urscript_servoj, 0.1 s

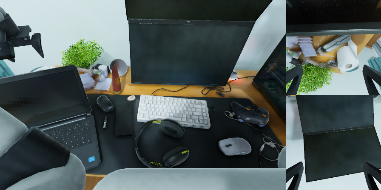R joints 29 51 125 -140 41 -78 -90, 243 -249 421, 92 14 -36, -10 99 13, 89. L joints 30 149 35 -67 -33 -78 -1, 514 466 281, 18 5 -98, -32 95 -1, 89. Torso joints 560. Base. Camera 64 59 533, 72 0 -70, 0 -100 0
servoj([0.5092, 0.8851, 2.1903, -2.4519, 0.7121, -1.3684, -1.5775]) # right
rq_move(1) # right
servoj([0.5233, 2.5978, 0.6093, -1.1689, -0.5778, -1.3627, -0.0155]) # left
rq_move(3) # left
set_torso([0.560])
set_base([0.000, 0.000, 0.0000])

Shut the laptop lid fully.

rq_move(2) # right
servoj([0.5263, 2.5978, 0.6023, -1.1735, -0.5725, -1.3624, -0.0156]) # left
